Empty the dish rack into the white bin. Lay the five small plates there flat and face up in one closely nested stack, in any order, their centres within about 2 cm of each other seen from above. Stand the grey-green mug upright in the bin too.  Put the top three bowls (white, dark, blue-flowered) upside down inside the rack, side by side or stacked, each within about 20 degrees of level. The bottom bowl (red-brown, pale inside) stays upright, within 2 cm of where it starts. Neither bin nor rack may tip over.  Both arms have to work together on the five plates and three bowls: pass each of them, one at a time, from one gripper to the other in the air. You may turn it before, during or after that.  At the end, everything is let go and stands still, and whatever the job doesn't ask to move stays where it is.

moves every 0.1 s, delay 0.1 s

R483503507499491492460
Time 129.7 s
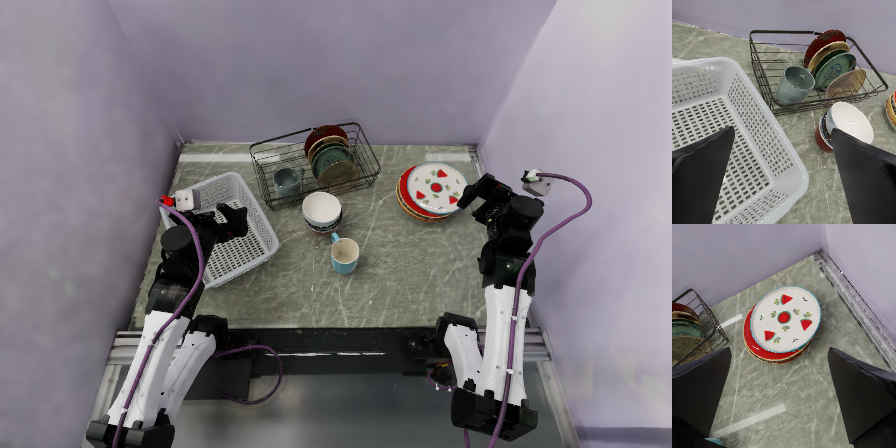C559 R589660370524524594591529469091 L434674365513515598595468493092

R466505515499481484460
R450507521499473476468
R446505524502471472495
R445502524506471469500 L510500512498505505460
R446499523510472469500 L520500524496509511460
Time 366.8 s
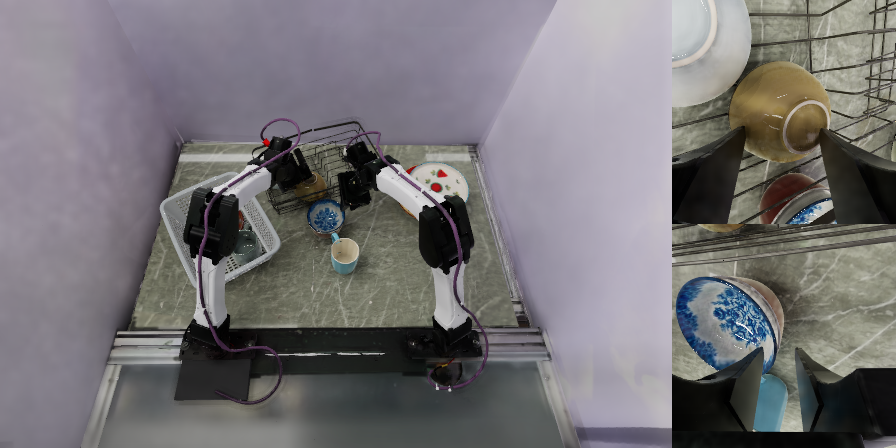C559 R507721398465589529592527528032 L474724426528575560584451521070

R494511497500500502492 L502488501
R496508497500500501492 L498484500
R497508496500500501479 L494472499
R497505497500500501484 L490461497
R497505496500500501490 L493440493502506503522
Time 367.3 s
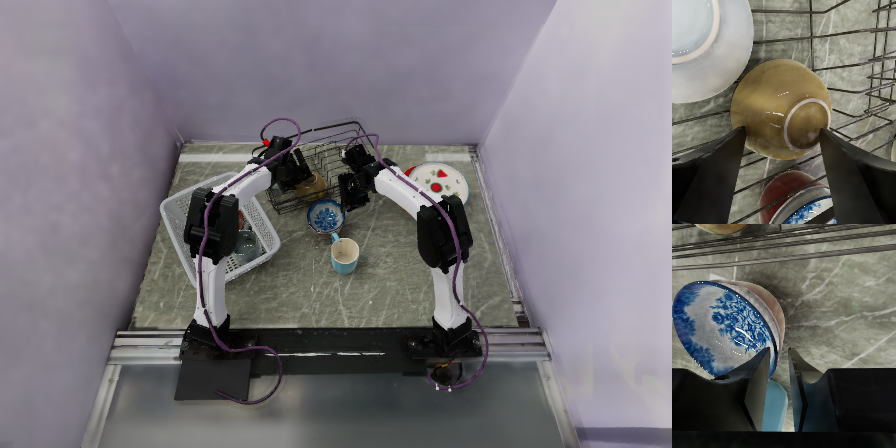C559 R505722399464588530592528529009 L474723425527577558585452523070

R498504496 L493422488504511506522
R500502497 L493417478505521511516
L493421467506530514500
R500499500 L492438458505536517500
R500501500 L492454454503540518500
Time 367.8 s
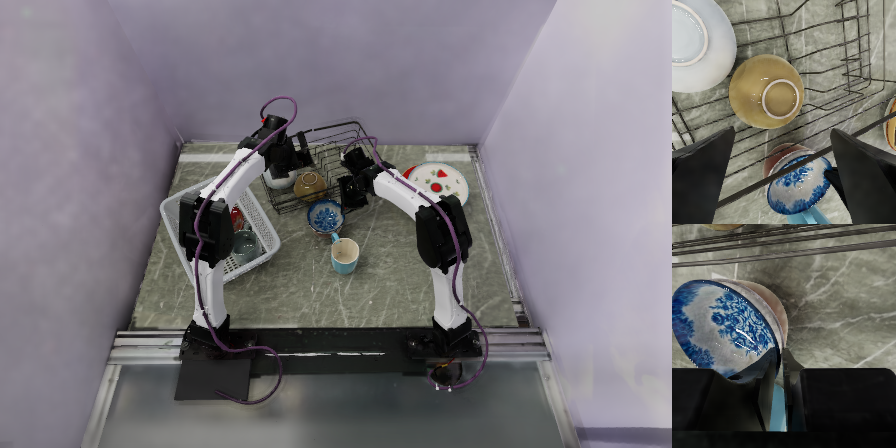C559 R505724398463588529591529529008 L472701421531577556592461503091

L493465453503541518500
L494467454505543517500
R500500499500500500492 L495466453507544516500
R500500499500500500492 L496462455509545514500
R500500499500500500495 L498461456511545512500
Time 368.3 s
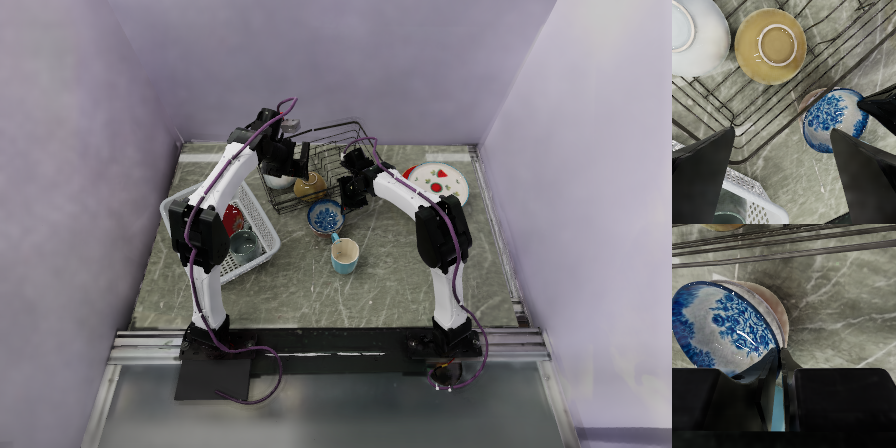C559 R504724398463588529591529529006 L469696407537584540589479460091

R501500499500500499495 L499463457512546510500
R501500499499500499495 L500467455513546509500
L502470454513547507500
R502493499 L502476452512547506500
R502486499 L502480452512547506500
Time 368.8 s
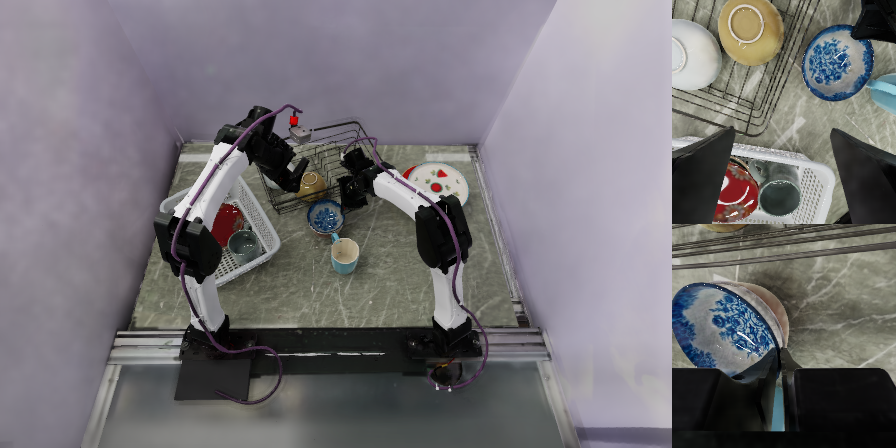C559 R504724398463588529591529529006 L467687396546583531561496421091

R503475497 L503484451512546505500
R503465496 L504484451512546504500
R502447497 L505483450513546502500
R500431498503499502495 L506483451514546500500
R499430501498501507495 L506484449515546498500
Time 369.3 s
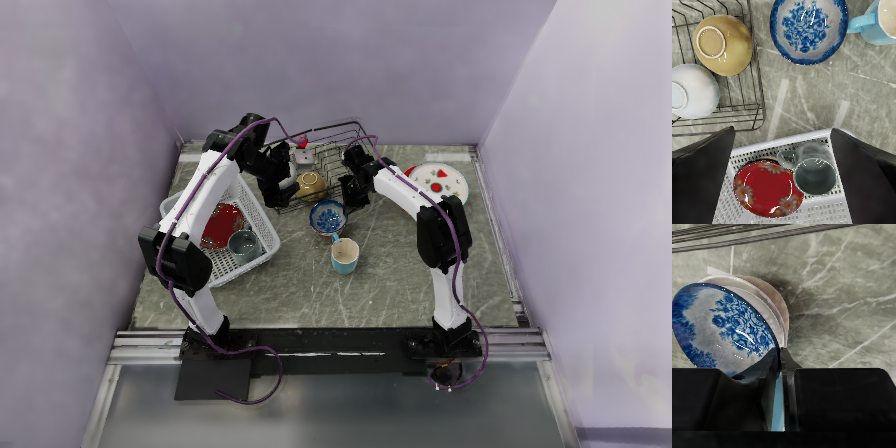C559 R506719396467591525593526527006 L466684384552583519516512402091

R499436503493503511495 L507484449515546497500
R500452499486505514495 L508483449516546495500
R500471495480507515495 L508483448517545494500
R501489490474508514495 L508483447517544493500
R498494486472507514495 L508482446517543491500
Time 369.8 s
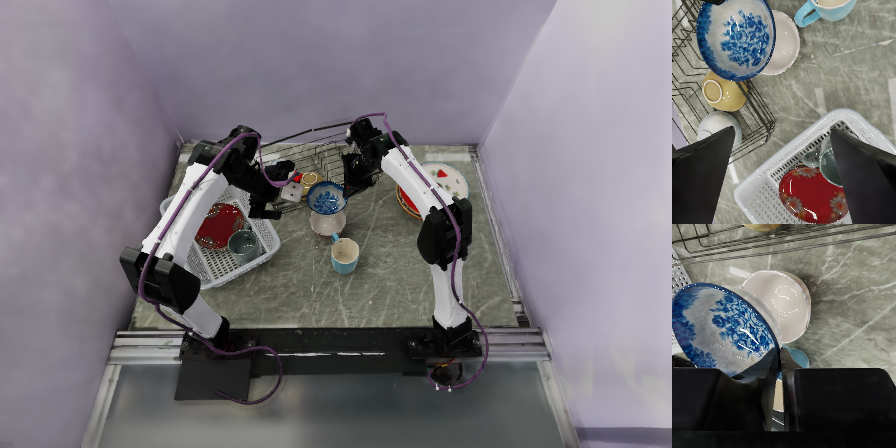C559 R506702397459589519591538519006 L466680370560580507469532410091

R493488483473507516495 L507485458512532492500
R491481482475508517495 L506490468506522494500
R490477479475509517495 L505495478501513496500
R489477478475509517495 L504498482498508497500
R488479477474509517495 L503498484497505497500
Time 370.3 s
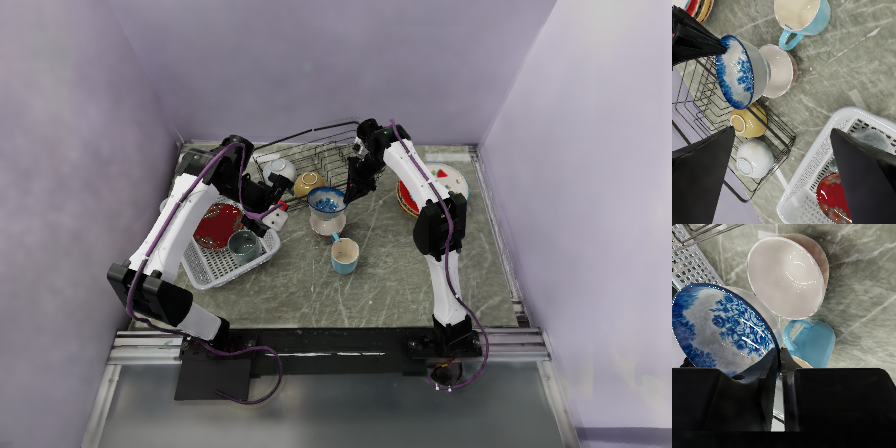C559 R506702392450586499586550498006 L468676364564577502449544426091

R487480476473510516495 L503498484496504497500
R487481473472510516495 L502498486496503497500
R487483470470510515495 L501498489497502498500
R487482466470510515495 L501498493
R486474465471511515495 L500498496
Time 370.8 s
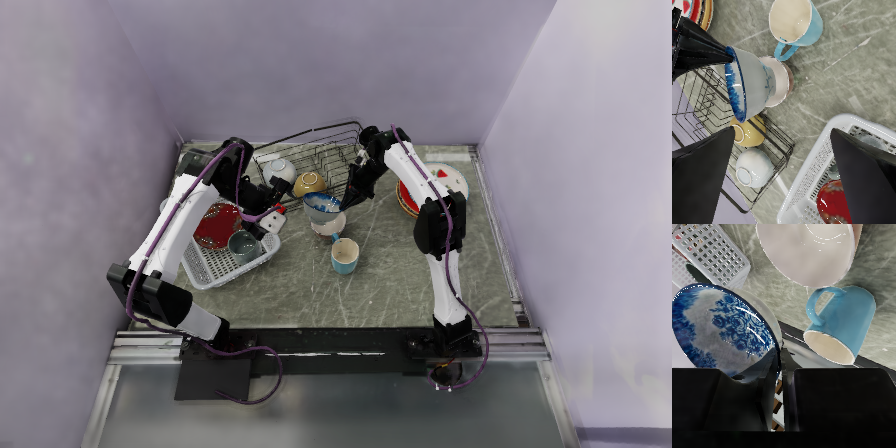C559 R502703383441578481580554473006 L469676361566575497447543427091

R484468462473511516495
R482459461476511517495
R478455455479511518495 L500501502
R473455448480510518495 L500501502
R475460461485507516495 L500501502
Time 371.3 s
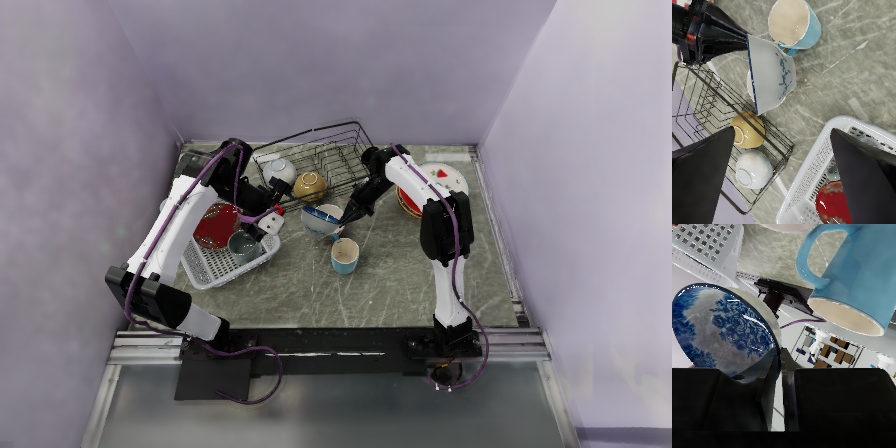C559 R500703367434567467572545447006 L468675360567575497448544427091

R480463480491505515495 L500501502
R486467499496504514495
R492474503497503512495
R495475501497502511495
R496475499497501510495
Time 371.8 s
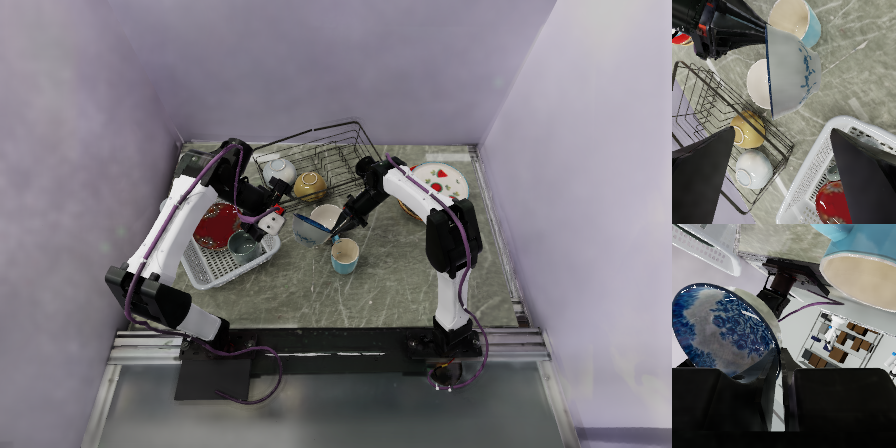C559 R495700362430562465568545443006 L468675360567575497448544427091

R497476499497501510495
R498479499498501508495
R498482499499500507495
R498488499500500504495
R498494499
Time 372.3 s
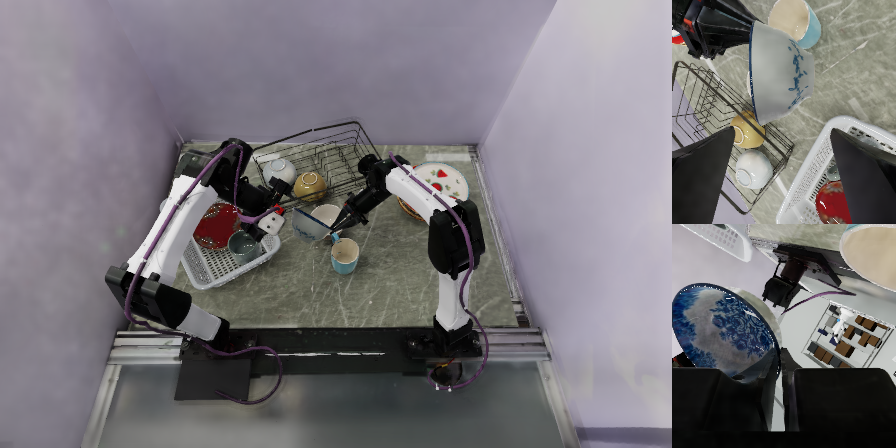C559 R495694362425556465564549441006 L468675360567575497448544427091

R499498500
hold
hold
hold
hold
hold
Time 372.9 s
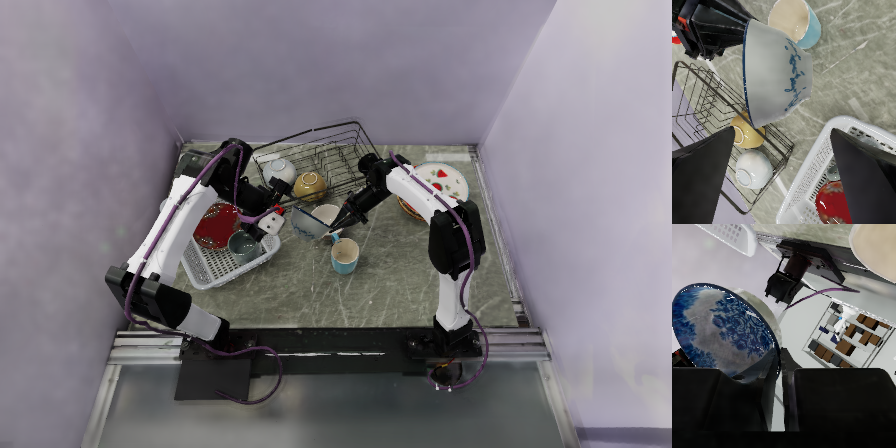C559 R494693362424555465563550441006 L468675360567575497448544427091

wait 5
R500502501 L506503501502501500500
L512507501504502499500
L517516503504502499500
R500502500 L521520505505502499500
R501502500 L522520508506500498500
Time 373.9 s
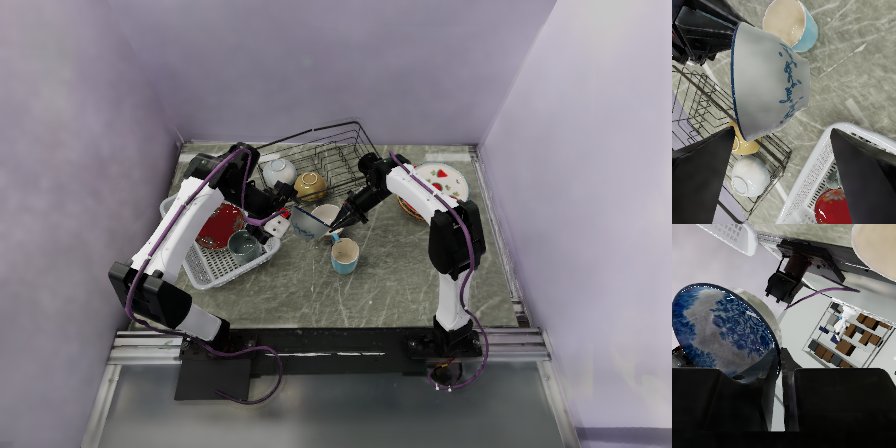C559 R494693362424555465563550441006 L472682360565576494446541427091

R501502500 L524520511506500498500
R501502501 L524519512507499497500
R500502500 L524518513507499497500
R500502500 L521517512506499497500
R500502500 L519513512505499497500
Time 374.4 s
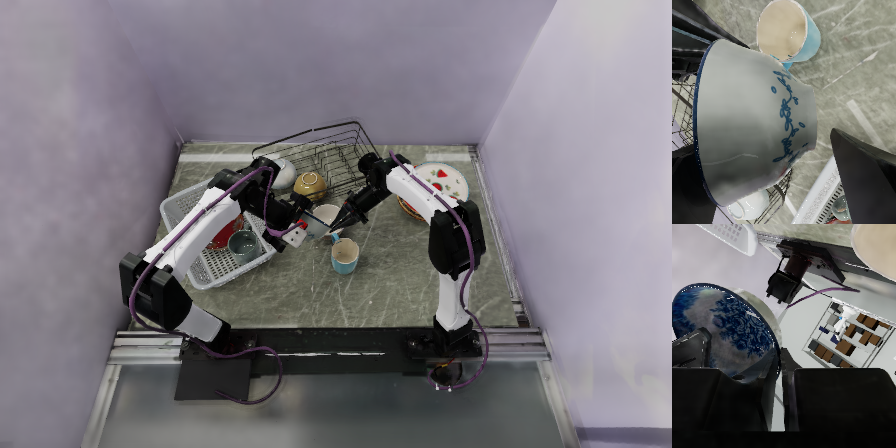C559 R495693362424555465563550441006 L480693361565576495445542428091

R500502500 L515508511505499497500
L511507509504499498500
L507504505503499499491
L505501504503500499491
L504500502502500499484
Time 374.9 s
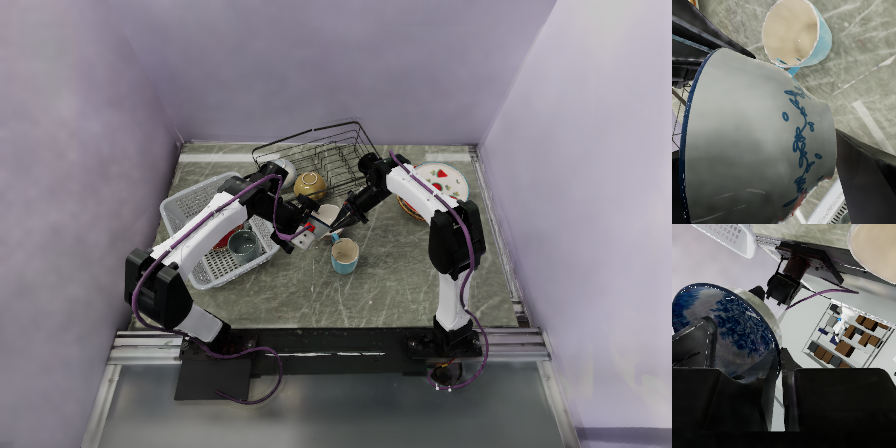C559 R495694362425556466564550441006 L483696363566575498447545428083

L503500501502501499490
L502500500501501499493
L502500500
L502500500
L502500500
L502500499501501500460
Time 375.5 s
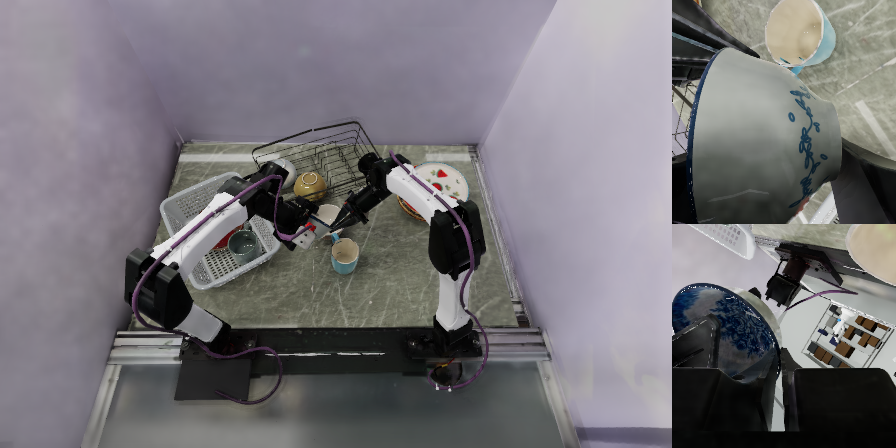C559 R495694362425556466564549441006 L483696364567575498447546428074

L502500499501501500460
L502499500501501499460
R498499499 L503497500501501499460
R499499499 L503497500501501499460
R499499499 L503497500501501499460
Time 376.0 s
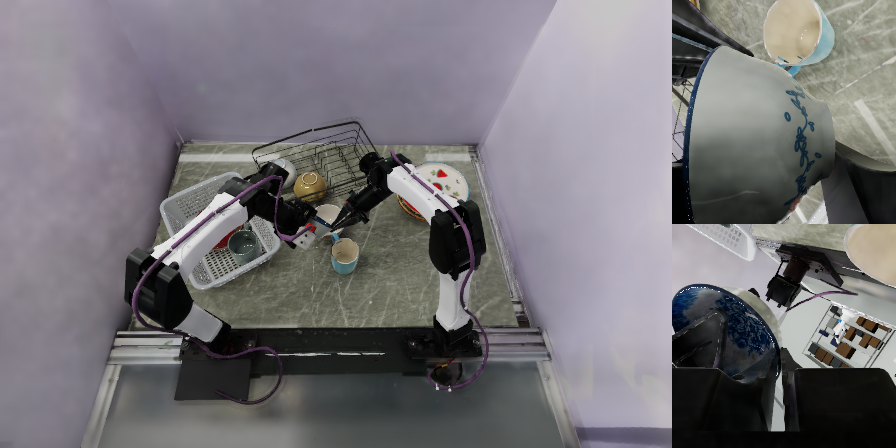C559 R495694362425557466564549441006 L483697364566575498447545428059

R499499499499499502514 L503497500
R499499499499499502512 L502497500
R499499499499500502511 L502497500
R500504500 L500498502
R500504500 L500498502
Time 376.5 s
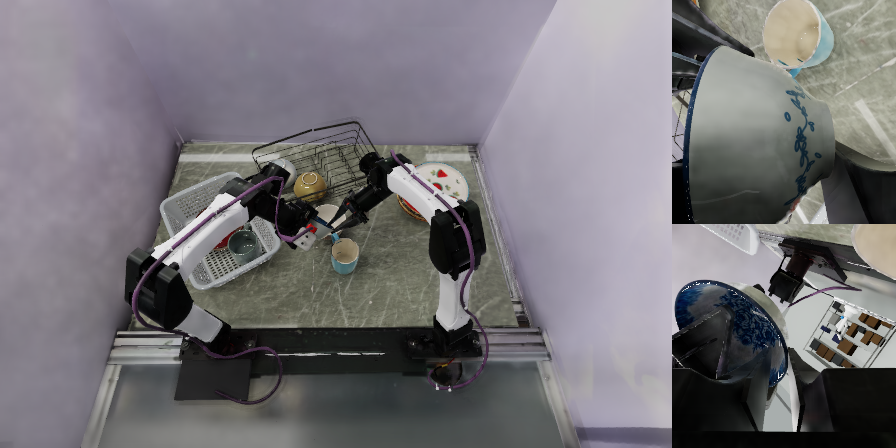C559 R495693362423554465562550440018 L483697363566575498446545429059

R501504499 L500498502
R506502503 L500498501
R511500507 L500498501
R522496516501500497500 L500498501
R531493523501500497500 L499498501
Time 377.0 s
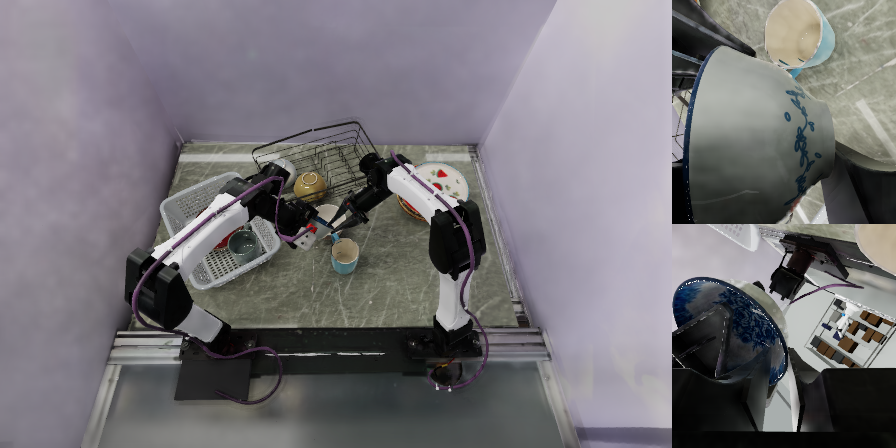C559 R495691362423552464562551440018 L484696364567575499447546429059

R539492530501500496500
R543494530500500496500 L496501495497500501490
R537503516504499490482 L496502494497500501490
R528515500506497483482 L499500497
R523527491508497476491 L503499511494490499490
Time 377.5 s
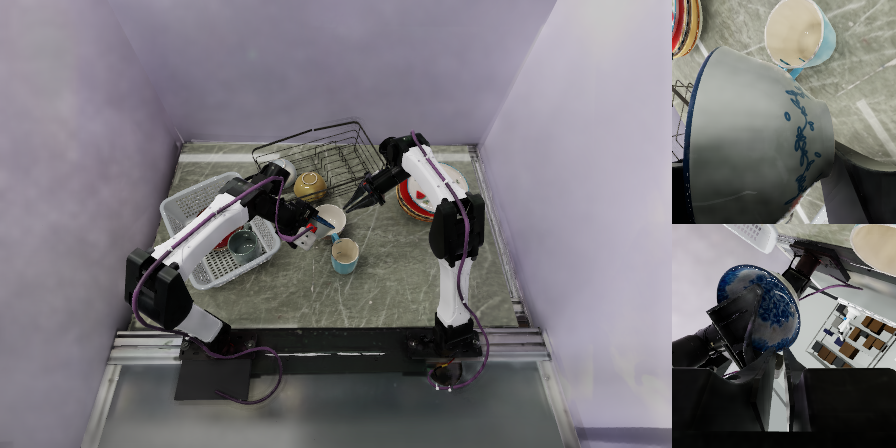C559 R507687373422554470560553440000 L483697363566575498447545429059

R522531491512497472500 L506499524489479498490
R525532495516499470500 L508497537484469497490
R528532502519501470500 L510493547483463496490
R532534510520503470500 L509489553483460495490
R535536516520505470500 L507487555483458494490
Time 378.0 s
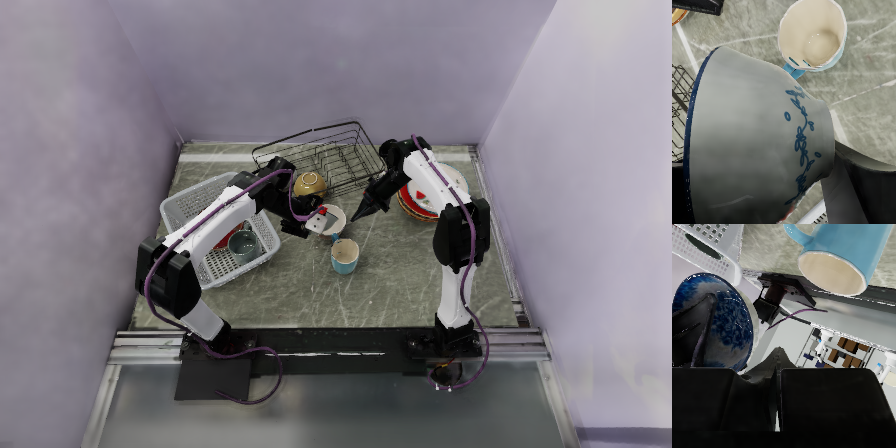C559 R512695370438575476573544448000 L487698370567574501468529410059

R538537521520506470500 L506487555483457493490
R541536524520507470500 L506487555483457492490
R543532526521508471500 L506486554483457490490
R545529528521509471500 L507485555483457489490
R546526530522510472500 L507484555483457487490
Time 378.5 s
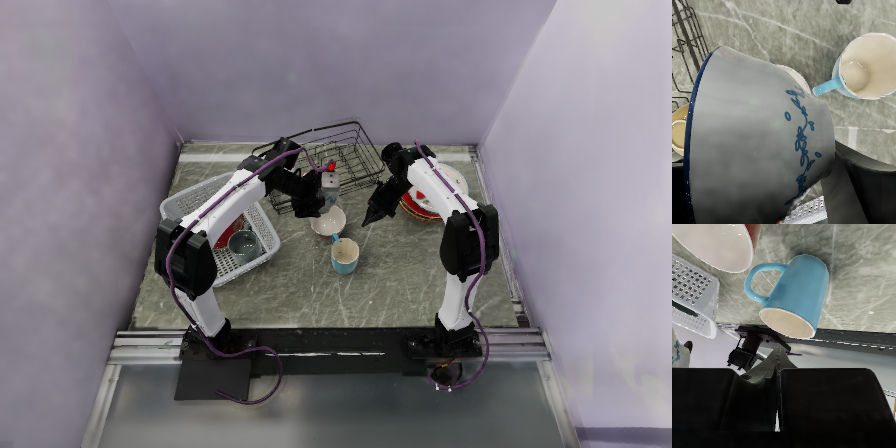C559 R522706374459591493581533451000 L490697384569572512513505401059

R547523532522512472500 L508483556484458486490
R538517527518510478500 L508483555484458484490
R530510522514508483500 L509482556485458483490
R522505518510506487500 L509482556485459482490
R519503513507505489500 L509481557485459481490
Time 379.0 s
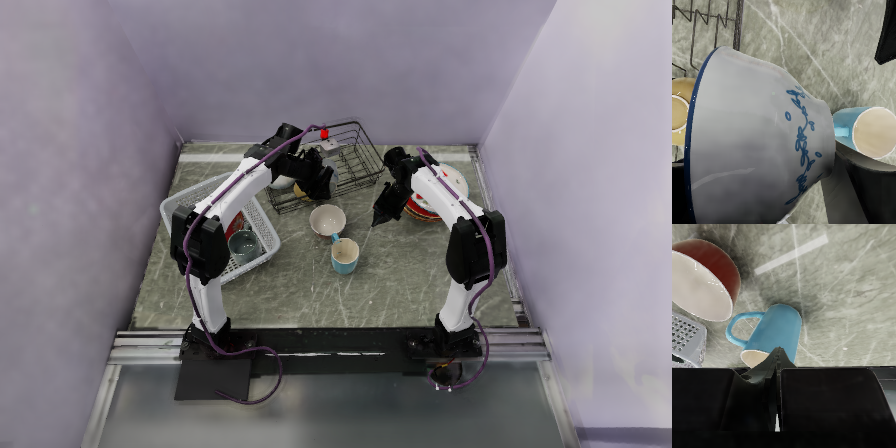C559 R529711379474596509583527451000 L494696398570567524552475418059

R518502510506504490500 L509481557486460479490
R518502509505504491500 L509480557486460478490
R516501508504503492500 L509480557487460476490
R514501506503503493500 L509479558488461475490
R511502505502502494500 L509480557489461473490
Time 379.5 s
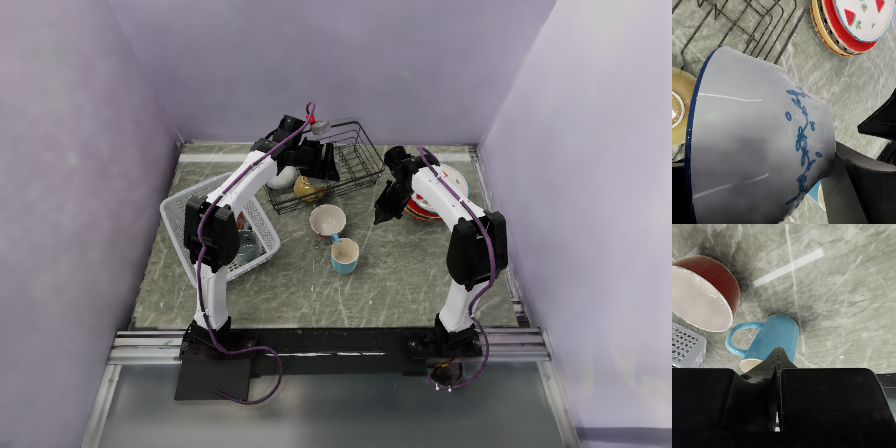C559 R531711381479597513583525450000 L499696411570562536571446455059

R508501503501502496500 L508480558489462472490
R504501502 L508481558490462471490
R502500500 L507483558491463470490
L507494557492465470490
L506504555493466470490
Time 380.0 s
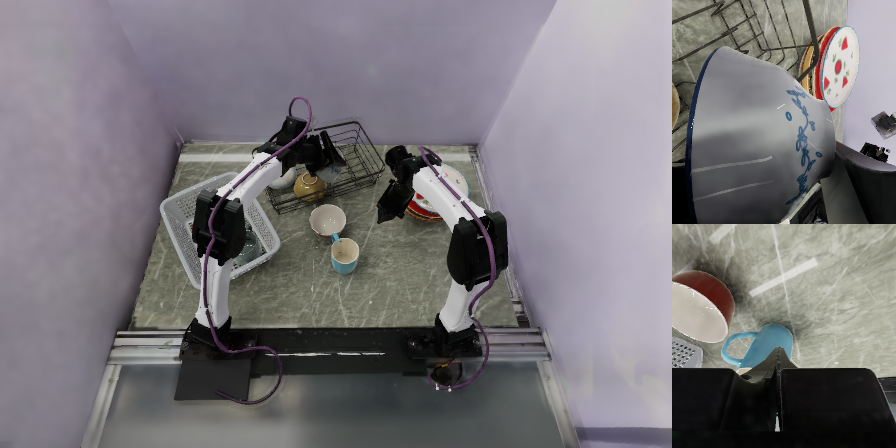C559 R533712382483597514583522449000 L504698423569553549562422497059

L502503544497474477490
L498499534501481485490
L495486527506487490490
L495476525510490493490
L494476523510491495490
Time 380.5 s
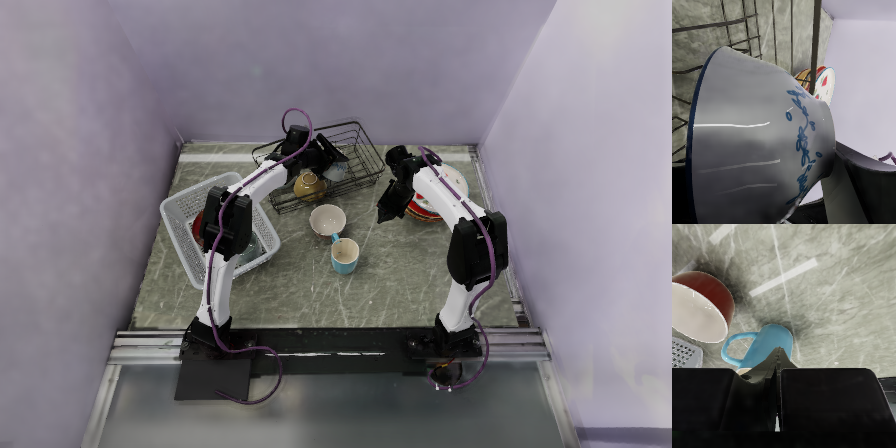C559 R533712382483597514583522449000 L506705429568548555549414516059

L493480521509492496490
L493482518508493497490
L495484514508495498490
L498487509506497498490
L501490504505499499490
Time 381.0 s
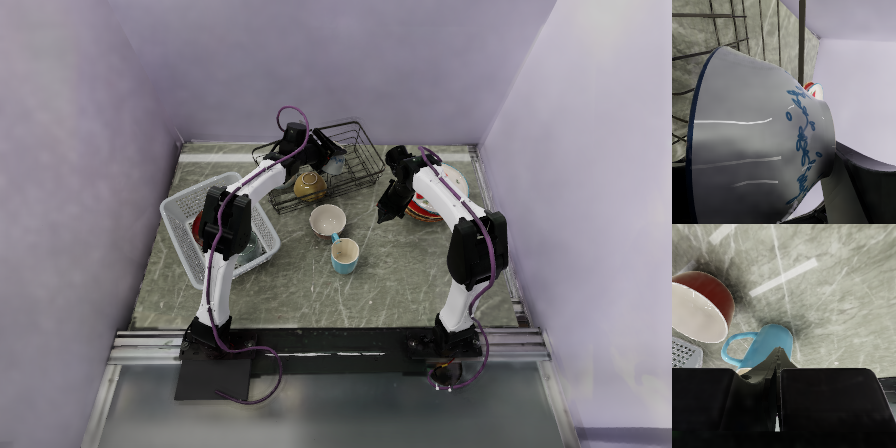C559 R533712382483597514583522449000 L504701434565543563545412514059

L502493500
L502495498
L502496497
L502496497
L502496497
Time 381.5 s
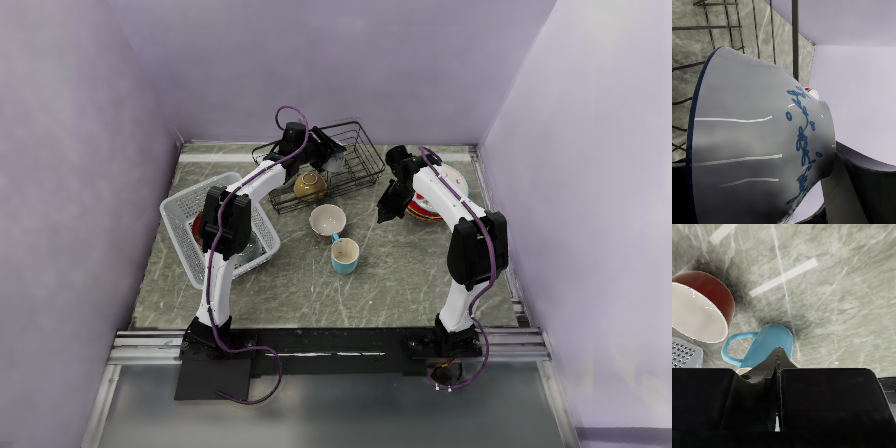C559 R533712382483597514583522449000 L504701435564542564545412513059

L502496497
L502496498
L501495498
L501494499
L500495499
L500495499
L500495499
L501496499
hold
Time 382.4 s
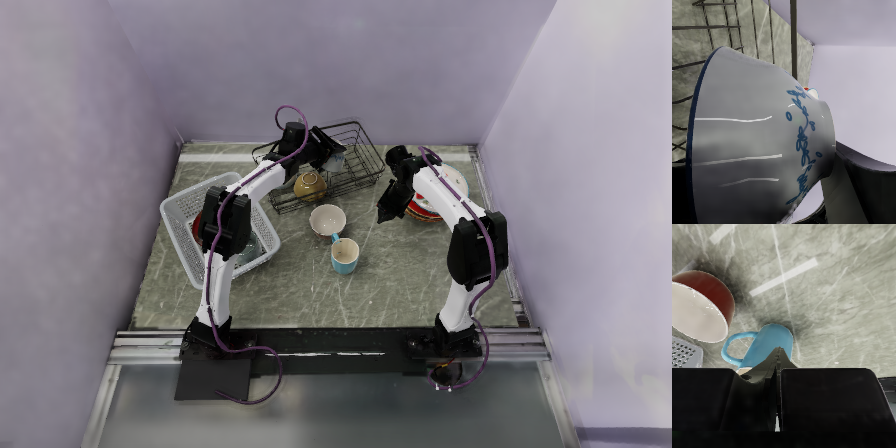C559 R533712382483597514583522449000 L504700435564541564545411512059

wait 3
L503506500496499497490
L505510501493497495490
L505516501493497495490
L505522501494497496490
L505528501495498497490
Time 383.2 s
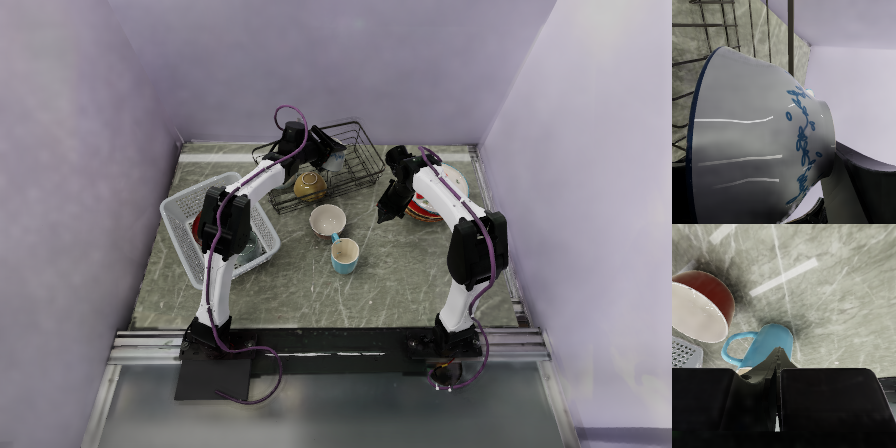C559 R533712382483597514583522449000 L504699435564541565542410515059

L504534501496499498490
L504535501496499499490
L505535502497499499490
L505534502496499499490
L505535502496499499490
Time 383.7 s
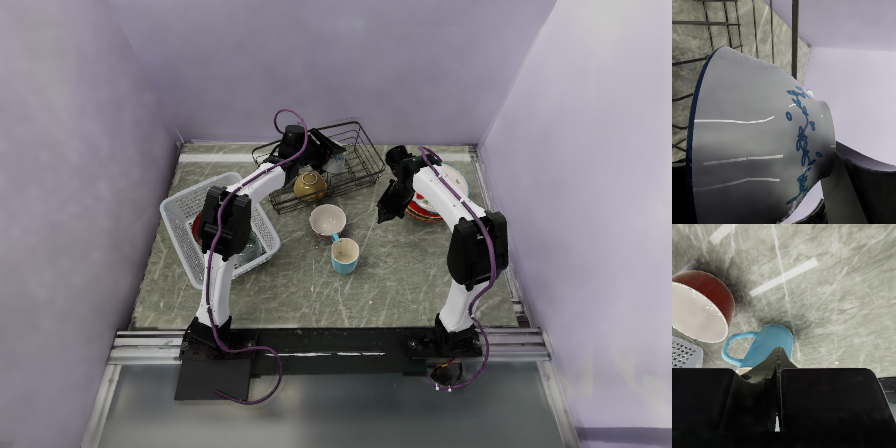C559 R533712382483597514583522449000 L504701435565539565540410514059

L505535502495499500490
L504536501495499500490
L504535501494499500514
L504535501494499500511
L504534501494499500510
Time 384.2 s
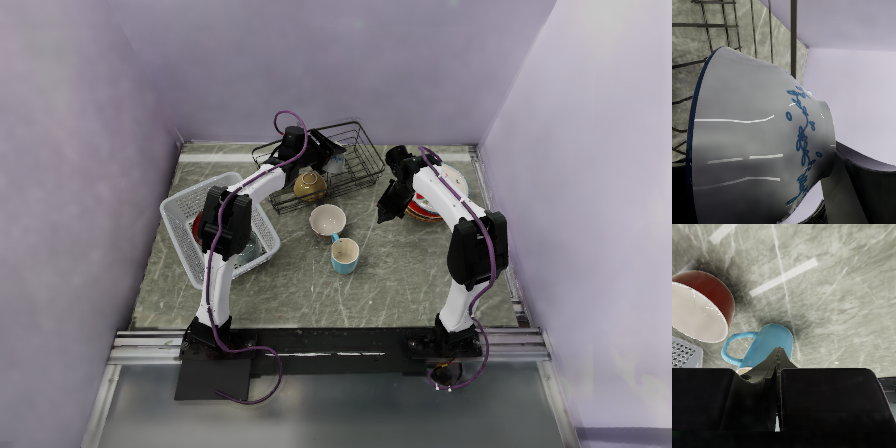C559 R533712382483597514583522449000 L504701435565537566539409513069

L504536500493499501500
L503538498492500502500
L501536497492500503500
L499516497494499505513
L493504497493498510513
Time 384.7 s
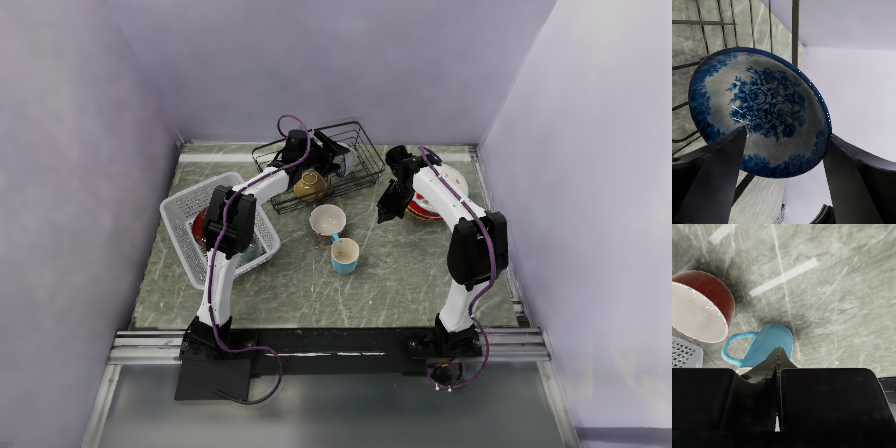C559 R533712382483597514583522449000 L507705435567536565537408513072

L486503497493497514519
L481497497496497516510
L472500494497498517507
L464499491498498518500
L457492490500499518500
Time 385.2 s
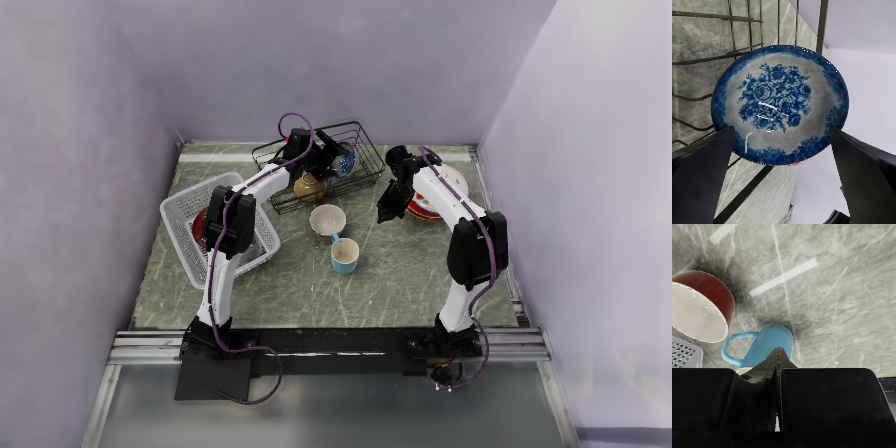C559 R533712382483597514583522449000 L504709434561549563548414520091

L450491487499498519500
L445494487499498518500
L445493488499498516500
L452490489501499514500
L458488489501499512500
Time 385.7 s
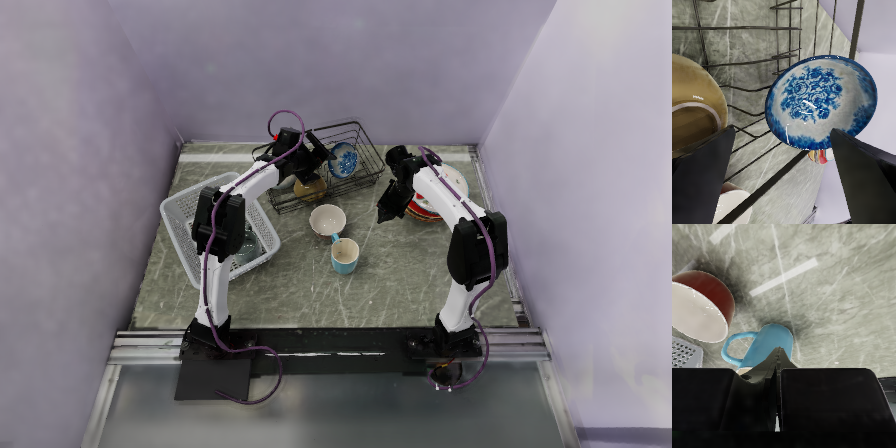C559 R533712382483597514583522449000 L490711431551560562561424524091

L467486490502499510500
L473484492502500508500
L476472493502500506500
L477461493502500505500
L482457495504499513500
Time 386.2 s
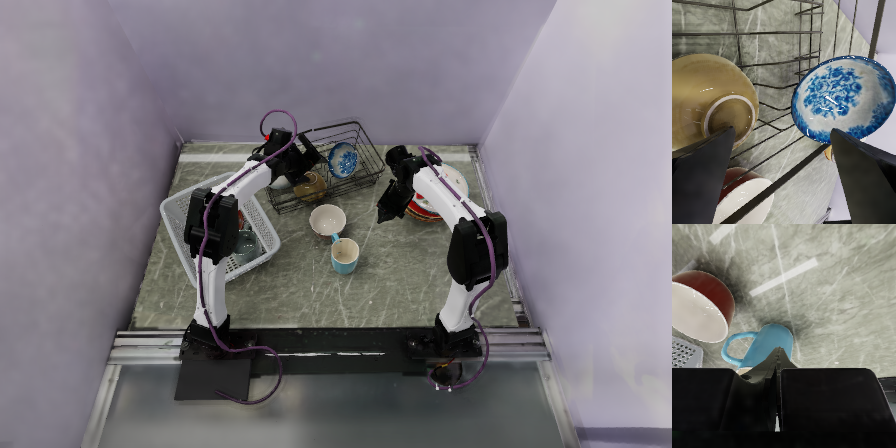C559 R533712382483597514583522449000 L484712428547564561566429525091

L487452498508499522500
L494454501511499529500
L499464498511500534500
L502478496508500537500
L499491498507498539500
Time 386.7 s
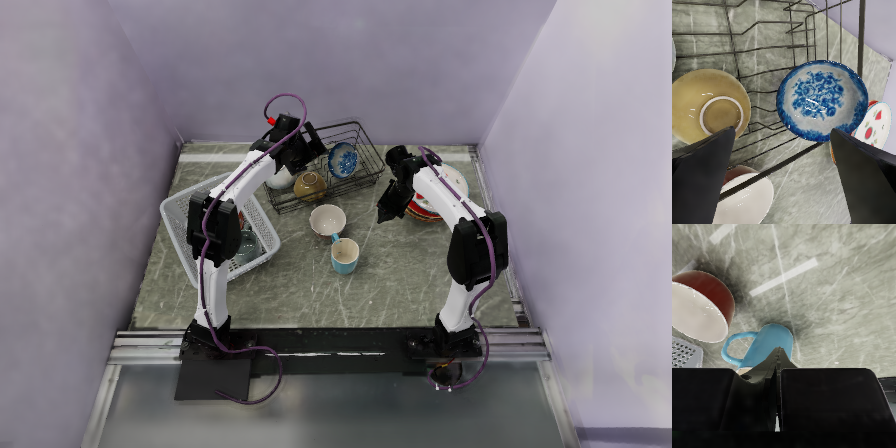C559 R533712382483597514583522449000 L488697429532565569581444515091

L496505502505496540500
L494514502503495541500
L497514503504495542500
L499509504505495542500
L491504501503495533500
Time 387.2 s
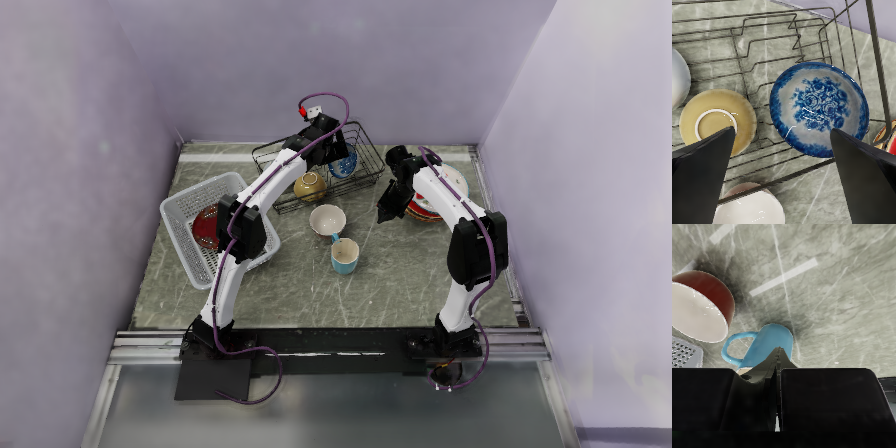C559 R533712382483597514583522449000 L497700433506565576597478512091

L482501497501495523500
L472499494498495516500
L471492497499495511500
L475490498499496509500
L477490499499497508500
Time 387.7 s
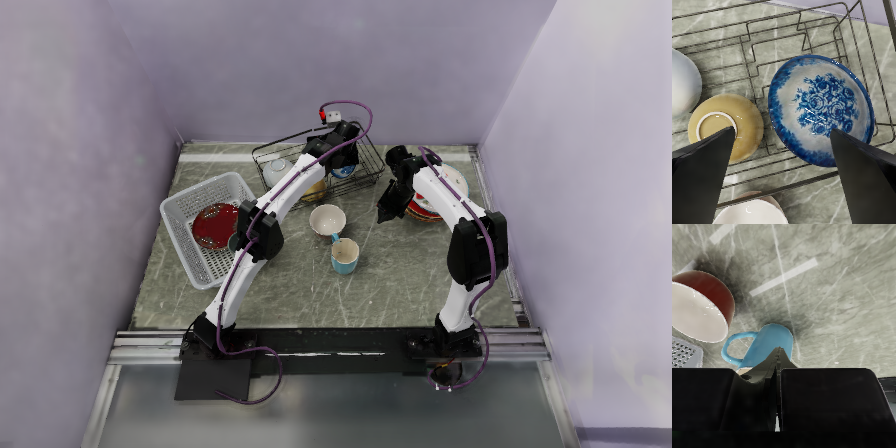C559 R533712382483597514583522449000 L498703432495564576599493513091

L481489500500497506500
L487492501500498503500
L493497499
L500497499
L503497499
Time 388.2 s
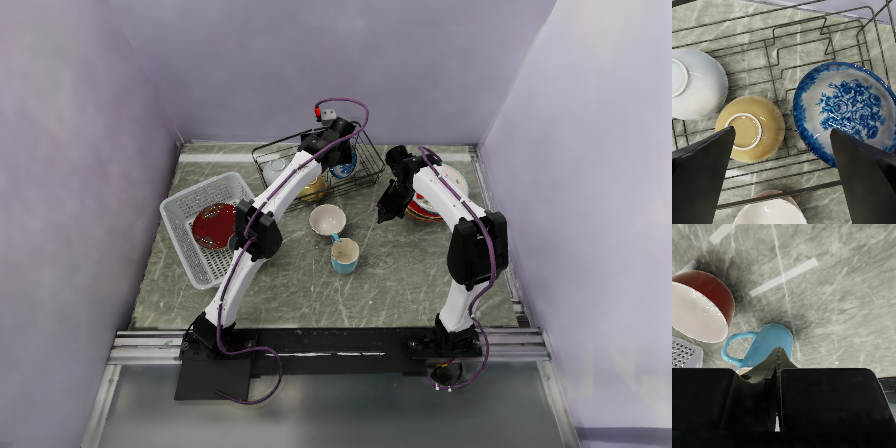C559 R533712382483597514583522449000 L492701432489564576599499516091

L503497499
L504496500
L504497500
L503497500
L503498500
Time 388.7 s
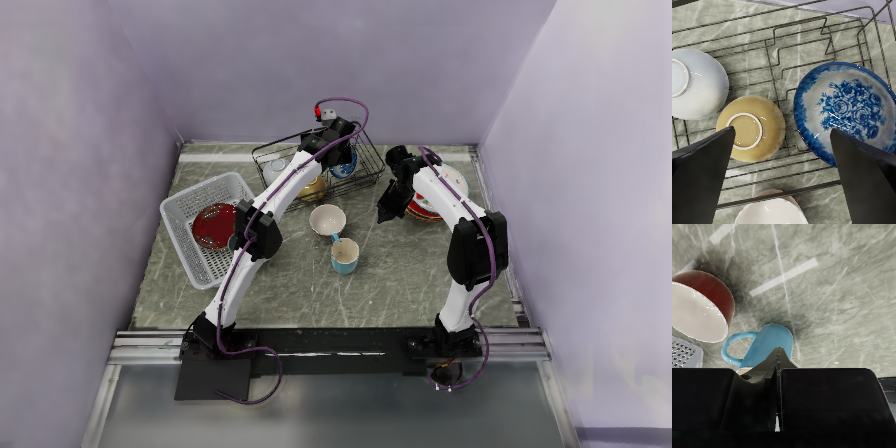C559 R533712382483597514583522449000 L492701432489564576599499516091

L503498500
L503498500
L503498500
L502498500
L502498500
L502498500
L502498500
L501498500
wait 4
L495491489495510506500
L490483480490519511500
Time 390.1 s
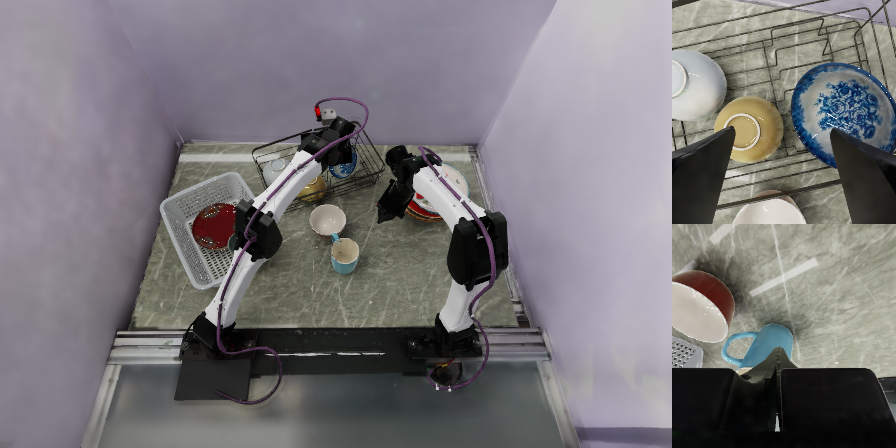C559 R533712382483597514583522449000 L493701432490564576599498514091

L486479470486529516500
L483478466483534518500
L480484464483537519500
L479492464482539520500
L479498462482541520500
